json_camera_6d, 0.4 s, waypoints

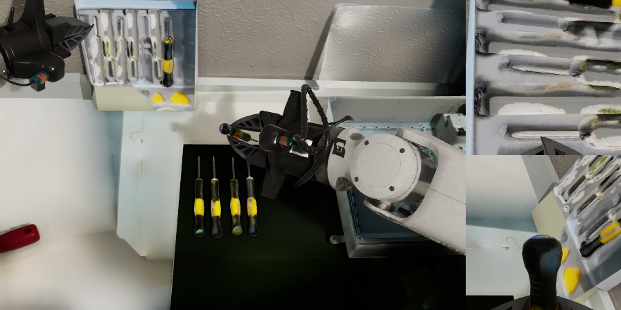R 9 -31 917, -76 -21 61, 27 -96 1, 14. L -220 -192 943, 61 -41 68, -16 78 61, 0. Camera 922, 9 -50 -86
{"right": {"position": [0.009, -0.031, 0.917], "rotation": [-0.587, -0.179, -0.789, 0.274, -0.962, 0.014], "gripper": 0.014}, "left": {"position": [-0.220, -0.192, 0.943], "rotation": [0.778, 0.480, -0.406, -0.159, 0.775, 0.611], "gripper": 0.000}}

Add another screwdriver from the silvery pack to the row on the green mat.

{"right": {"position": [0.059, 0.021, 0.935], "rotation": [-0.612, 0.547, -0.571, -0.493, -0.829, -0.264], "gripper": 0.000}, "left": {"position": [-0.220, -0.191, 0.943], "rotation": [0.779, 0.479, -0.404, -0.158, 0.774, 0.613], "gripper": 0.000}}
